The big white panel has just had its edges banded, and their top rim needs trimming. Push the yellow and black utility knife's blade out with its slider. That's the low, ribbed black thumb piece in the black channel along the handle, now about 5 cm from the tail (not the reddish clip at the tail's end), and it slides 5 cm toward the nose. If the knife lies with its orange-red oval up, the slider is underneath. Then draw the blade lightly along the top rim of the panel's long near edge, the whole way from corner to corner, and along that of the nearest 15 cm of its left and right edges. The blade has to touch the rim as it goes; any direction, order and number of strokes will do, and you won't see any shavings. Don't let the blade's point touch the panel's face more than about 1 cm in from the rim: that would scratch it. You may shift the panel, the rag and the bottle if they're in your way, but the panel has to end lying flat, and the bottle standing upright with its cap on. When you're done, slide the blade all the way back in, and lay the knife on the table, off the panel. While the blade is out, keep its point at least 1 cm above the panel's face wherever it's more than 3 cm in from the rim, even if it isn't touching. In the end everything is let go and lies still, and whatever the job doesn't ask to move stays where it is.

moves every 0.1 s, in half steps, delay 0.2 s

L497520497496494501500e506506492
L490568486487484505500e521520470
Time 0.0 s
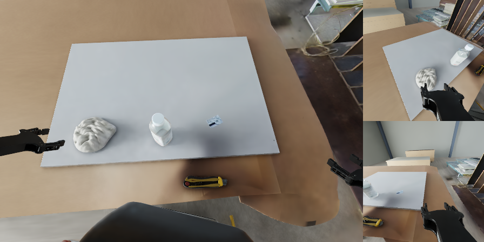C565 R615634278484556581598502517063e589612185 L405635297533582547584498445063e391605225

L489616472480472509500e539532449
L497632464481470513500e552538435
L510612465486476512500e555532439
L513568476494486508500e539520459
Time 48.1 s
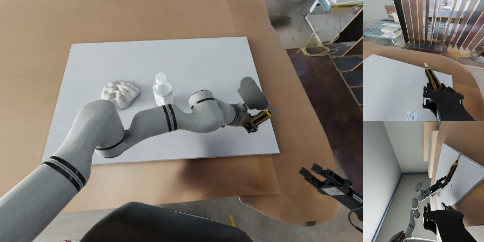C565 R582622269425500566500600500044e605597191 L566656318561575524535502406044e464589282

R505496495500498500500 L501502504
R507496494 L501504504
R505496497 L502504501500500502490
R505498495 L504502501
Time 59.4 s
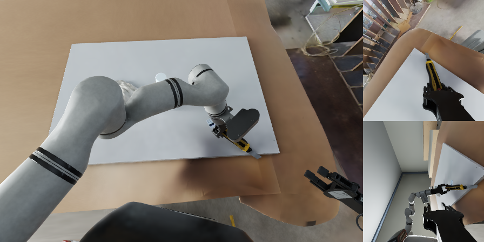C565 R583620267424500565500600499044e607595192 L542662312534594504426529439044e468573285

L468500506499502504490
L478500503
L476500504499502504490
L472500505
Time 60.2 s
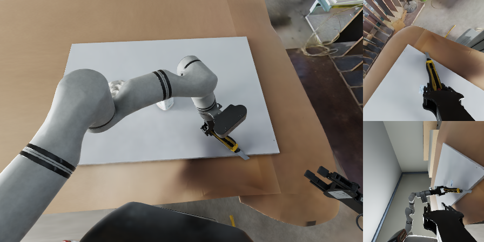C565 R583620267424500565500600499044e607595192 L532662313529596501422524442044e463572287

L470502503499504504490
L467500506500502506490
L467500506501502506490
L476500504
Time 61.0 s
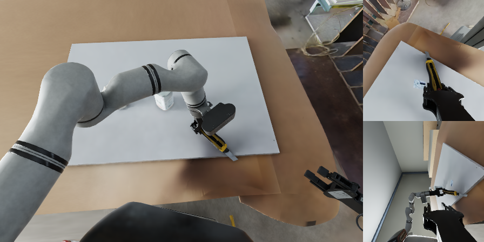C565 R583620267424500565500600499044e607595192 L523662314523597499418519445044e458570289

L476500504
L476500504501502504490
L470500505501502504490
L465502507501504506490
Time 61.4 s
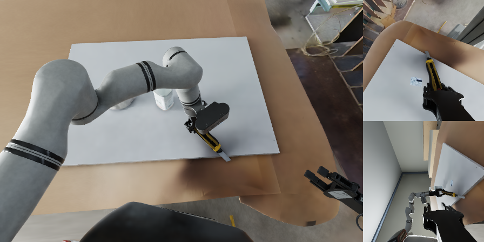C565 R583620267424500565500600499044e607595192 L518661315520598499416517448044e456569290

L465502507500504506490
L476502504
L479500505501502504490
L472498505501506506490
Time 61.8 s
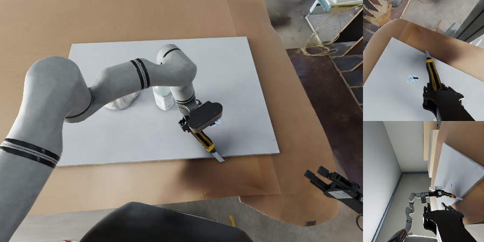C565 R583620267424500565500600499044e607595192 L512661316518598498415514450044e453569291

L465500507502506508490
L467500506501504506490
L467500506501506506490
L465500507502506508490
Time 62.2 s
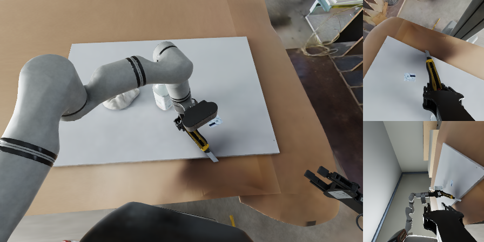C565 R583620267424500565500600499044e607595192 L508661316515599498413512453044e452568291

L467500506502506508490
L468500506501506506490
L467500506503506505490
L467500506504508507490
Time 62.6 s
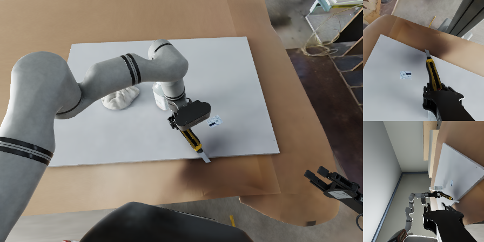C565 R583620267424500565500600499044e607595192 L502661317511599498410509457044e450567292

L465498509502508508490
L469498508501506506490
L471498507503506505490
L468500504504508507490
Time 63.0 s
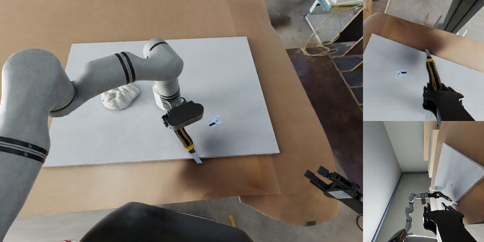C565 R583620267424500565500600499044e607595192 L496660318507600499407506463044e447566292

L464500505502508508490
L468500506501506506490
L470500505503506505490
L468500506503508505490
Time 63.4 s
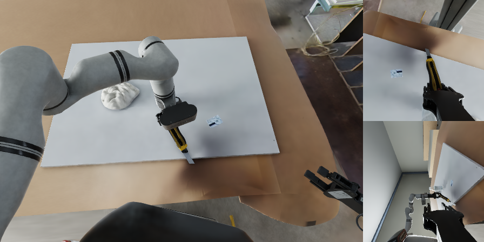C565 R583620267424500565500600499044e607595192 L491660319504600500405503468044e444565292

L465500507503508505490
L470500505501506506490
L470500505501506506490
L468500504503506505490
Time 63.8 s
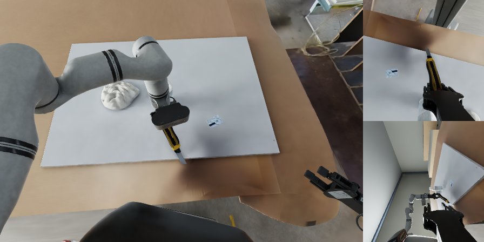C565 R583620267424500565500600499044e607595192 L486659320501600501404501473044e441564292

L464500505503508505490
L470502505501506506490
L470502505501506506490
L468502504501506506490
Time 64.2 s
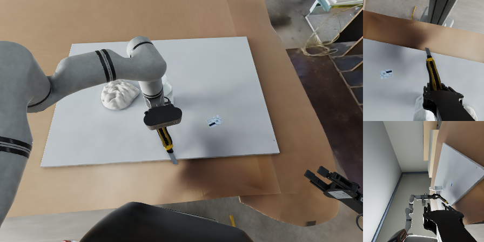C565 R583620267424500565500600499044e607595192 L480659321498600503402499478044e438563293

L464502505501506506490
L470502503501506506490
L469502502503506505490
L468500502503508505490
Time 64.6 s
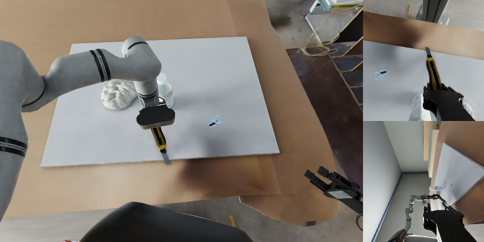C565 R583620267424500565500600499044e607595192 L475659322495600503402496483044e436562292

L464500505501506506490
L470502503501506506490
L469502502501506506490
L468502502501508506490
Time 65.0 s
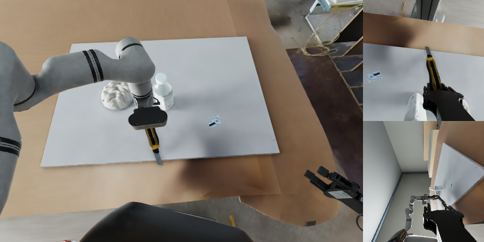C565 R583620267424500565500600499044e607595192 L470659322492600505401493488044e433561292

L466502503503508505490
L471502501503506503490
L470502503501504504490
L468502504501506506490
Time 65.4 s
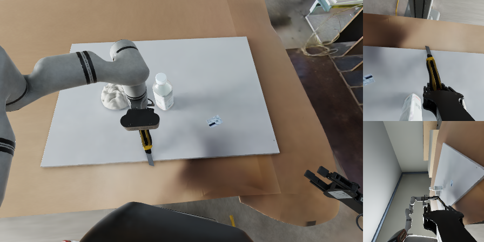C565 R583620267424500565500600499044e607595192 L465660322490599506401490493044e430561292

L465502501503508505490
L471500501503506503490
L469500502501506506490
L469502502501508506490
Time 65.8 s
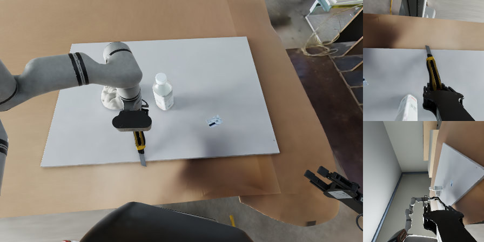C565 R583620267424500565500600499044e607595192 L459660322488599508401488498044e427560291

L467502498503508505490
L471502501503506503490
L471502501503506503490
L469502500503508505490
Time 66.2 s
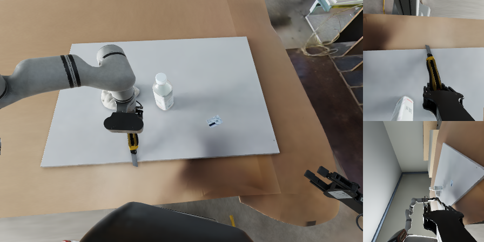C565 R583620267424500565500600499044e607595192 L454660322485598510401485503044e423559291

L465502499501508506490
L473500501501506504490
L473500499503504503490
L470502497503508503490
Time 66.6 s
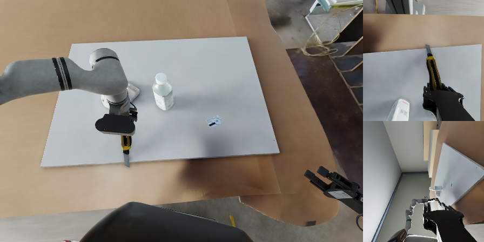C565 R583620267424500565500600499044e607595192 L449660323483598512402482508044e420558289

L463504499503508505490
L471502499503506505490
L473502499501506504490
L470502497501508504490e477504491
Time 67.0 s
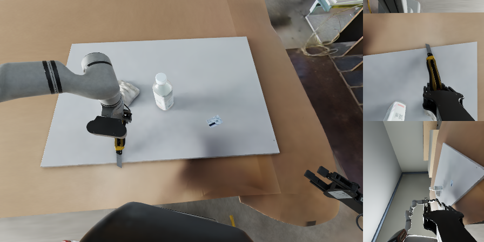C565 R583620267424500565500600499044e607595192 L443660322482597515403480513044e416557288

L464502497503508505490
L474502496503506503490
L475502498501506504490
L470502497501508504490
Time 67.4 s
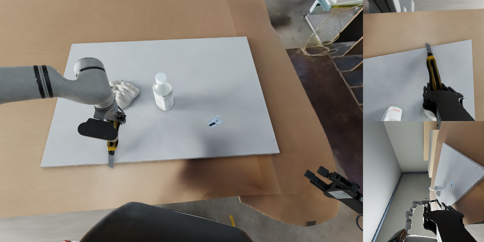C565 R583620267424500565500600499044e607595192 L438660322480597517404477518044e413557287

L466502496503508503490
L474502496503506503490
L472504497501506504490
L472504497501508504490
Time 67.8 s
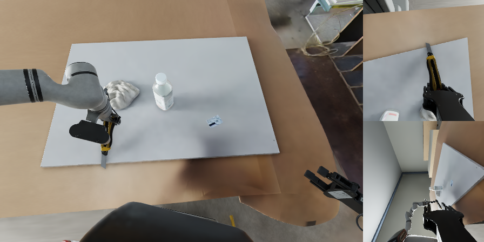C565 R583620267424500565500600499044e607595192 L433661322479596519406475522044e409556285

L464504495501508506490
L474502494501508504490
L474502494503508503490
L472502495503508503490e475504484
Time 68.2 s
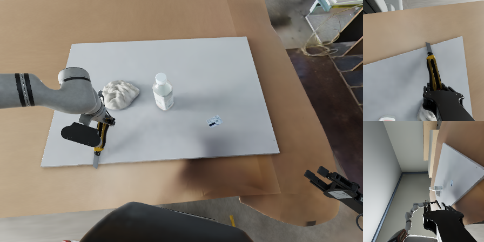C565 R583620267424500565500600499044e607595192 L428661321477595521408472527044e406555283

L466504494501508504490e473506482
L472504495500506502490
L474502494502506501490
L474502494503508503490
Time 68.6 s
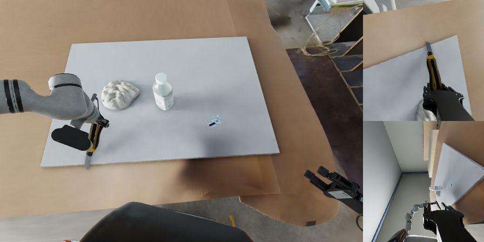C565 R583620267424500565500600499044e607595192 L423662321477594523410470532044e402555280

L467502494503508503490
L474502494500506502490
L472504495501506504490
L471504493503506503490
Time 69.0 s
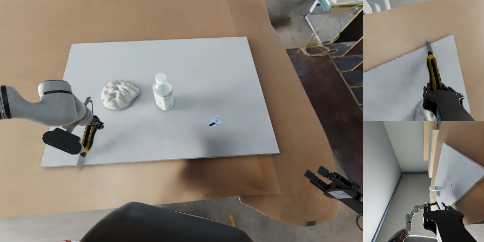C565 R583620267424500565500600499044e607595192 L418662320477594526413468537044e399554277

L469504491501508504490
L471502493500506502490
L473504492500506502490e479504481
L469504491501506504490e479506481
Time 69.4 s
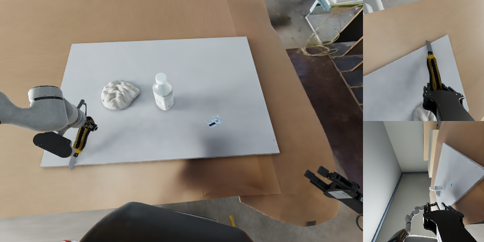C565 R583620267424500565500600499044e607595192 L412662319476593528415466540043e396553275

L469504491501506504490
L473504492501506504490
L473504492500506502490
L471504491500506502490
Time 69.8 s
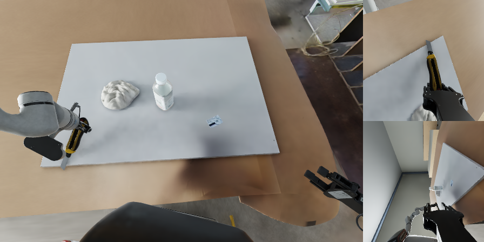C565 R583620267424500565500600499044e607595192 L407663319475592530418463544044e392554271

L469504491503506503490
L473506490501506504490
L483504492
L486502493500502500490
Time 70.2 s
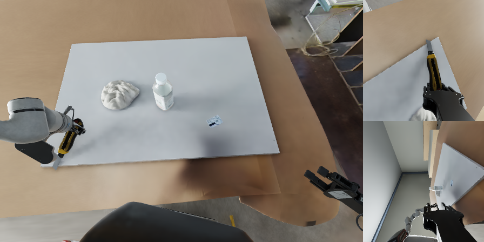C565 R583620267424500565500600499044e607595192 L401664318475591533421461547044e390553268

L483502496500504502490
L478502493500506502490
L483502492e487504481
L483502492500504502490e487504483
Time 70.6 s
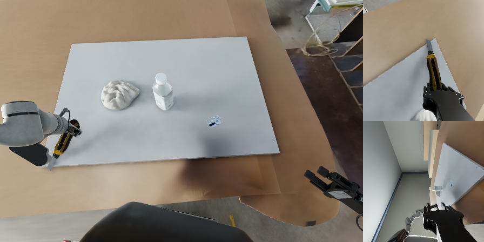C565 R583620267424500565500600499044e607595192 L398664317475591533423460549044e388552266

L488504493
L490504492
L490502494
L490502494500504502490
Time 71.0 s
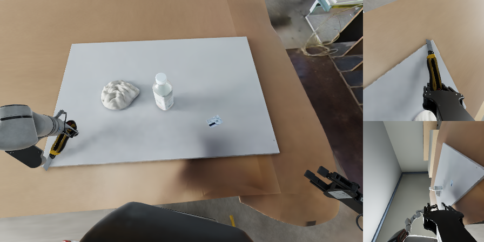C565 R583620267424500565500600499044e607595192 L395664317475590535424460551044e386552264

L490502494
L492502492500504500490
L494502493
L494502493500504500490
